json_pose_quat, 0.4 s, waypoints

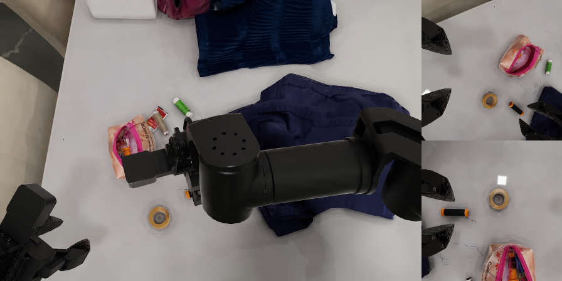R 404 51 76, -2 12 -99, 100 8 -1, 37. L 350 282 144, 30 -32 -90, -73 -68 0, 55. Camera 200 59 958, 31 -7 -95, -21 -98 0
{"right": {"position": [0.404, 0.051, 0.076], "rotation": [0.048, -0.675, -0.735, -0.040], "gripper": 0.037}, "left": {"position": [0.350, 0.282, 0.144], "rotation": [0.089, 0.894, -0.389, 0.205], "gripper": 0.055}}

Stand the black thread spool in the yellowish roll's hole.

{"right": {"position": [0.405, 0.051, 0.069], "rotation": [0.042, -0.678, -0.733, -0.040], "gripper": 0.030}, "left": {"gripper": 0.056}}
